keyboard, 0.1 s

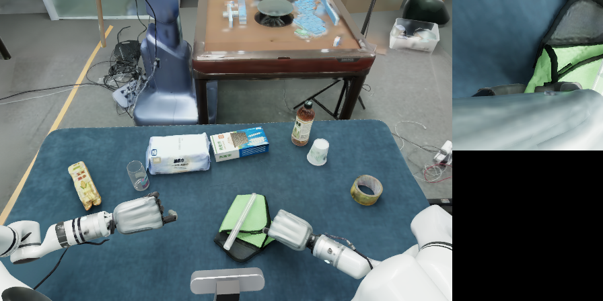R 144 866 401, -17 96 24, -88 -26 41, 0, tips 0 106 108, -12 115 137, -19 82 91, -37 86 78, -52 84 64. L -183 739 401, 30 79 53, 87 -45 18, 34, tips -31 91 121, -28 120 155, -7 82 92, 3 93 75, 22 93 73. Camera 910, -1 76 65, 100 1 0

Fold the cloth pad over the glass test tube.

L> a10 r3 s1 k1 q2 l2 z6
